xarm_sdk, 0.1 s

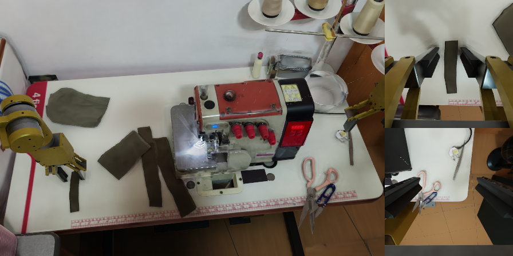R 432 -462 172, 2 0 -100, 0 -100 0, 91. L 446 357 12, 1 -1 -100, 2 -100 1, 39. Camera 9 48 986, 50 -5 -86, -11 -99 0
right.set_servo_cartesian([432.1, -462.0, 171.8, 179.8, -1.1, 0.1])
right.set_gripper_position(850)
left.set_servo_cartesian([446.4, 356.6, 12.3, 179.4, -0.4, 1.2])
left.set_gripper_position(366)

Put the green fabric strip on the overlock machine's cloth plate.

right.set_servo_cartesian([432.1, -462.0, 171.5, 179.8, -1.2, 0.1])
left.set_gripper_position(324)
